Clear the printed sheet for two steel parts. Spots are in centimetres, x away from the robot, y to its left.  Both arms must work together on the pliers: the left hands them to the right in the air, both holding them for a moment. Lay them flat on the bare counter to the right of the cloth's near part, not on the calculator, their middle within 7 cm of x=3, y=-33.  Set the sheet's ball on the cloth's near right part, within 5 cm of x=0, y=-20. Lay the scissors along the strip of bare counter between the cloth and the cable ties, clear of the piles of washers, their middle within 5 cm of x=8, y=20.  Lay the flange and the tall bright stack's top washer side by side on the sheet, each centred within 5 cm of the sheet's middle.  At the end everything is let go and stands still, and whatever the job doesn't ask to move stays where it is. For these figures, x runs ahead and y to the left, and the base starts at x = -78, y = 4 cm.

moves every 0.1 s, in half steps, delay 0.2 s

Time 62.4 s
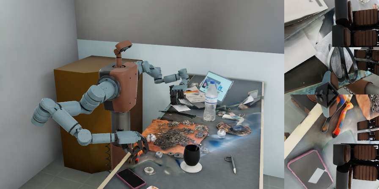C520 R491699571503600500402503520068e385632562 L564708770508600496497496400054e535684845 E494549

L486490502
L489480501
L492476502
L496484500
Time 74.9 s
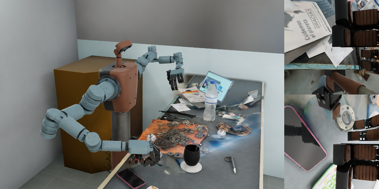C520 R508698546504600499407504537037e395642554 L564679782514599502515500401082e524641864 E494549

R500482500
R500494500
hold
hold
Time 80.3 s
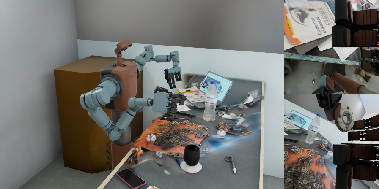C520 R553645624567531567433486573037e456709640 L560679794514599502520500402083e516641874 E494549

B494517521
B494517520
B493517520
B493517521
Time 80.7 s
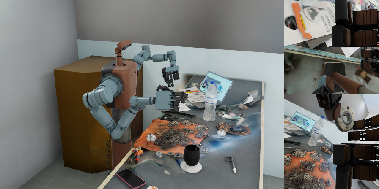C520 R556645632565531570431486571037e459709644 L556679802513599503524500403083e509641881 E494549

B493517521
B494517521
B494517521
B494517521
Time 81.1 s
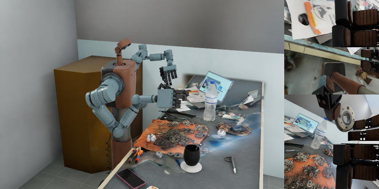C520 R558645641562531572428486568037e461709649 L553679811513599503527500404083e502641887 E494549

B494516520
B493516521
B493516521
B493517521
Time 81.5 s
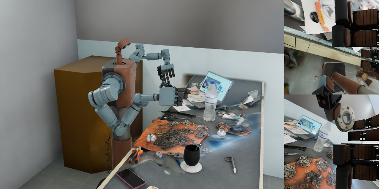C520 R561645650559531574425486565037e463709654 L549679819513599504531500405083e495641894 E494549

B494517521
B494517521
B496513515
B497508509
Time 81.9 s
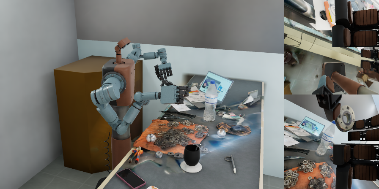C520 R563645658556531577423486562037e465709659 L544679827513599504535500406083e488641899 E494549

hold
hold
hold
hold
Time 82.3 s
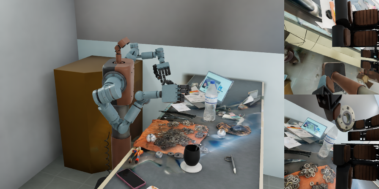C520 R564645663554531578421486560037e467709661 L541679832513599505537500407083e483641903 E494549

hold
R504498518498496500500e506498501
R512490569492484500500e521494502
R516482638483468497500e537486500
R512482694475456497500e551478501
R500498733465448499500e560470504
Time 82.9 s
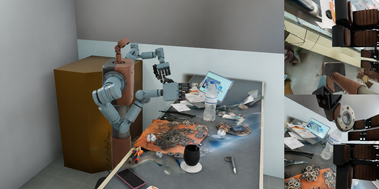C520 R566644674547535581416489554037e470708662 L541679832513599505537500407083e484641903 E494549

R481518756455444499500e568462504
R463552751447448499500e569454506
R456586728438454497500e569448506
R464620686434464498500e565444509
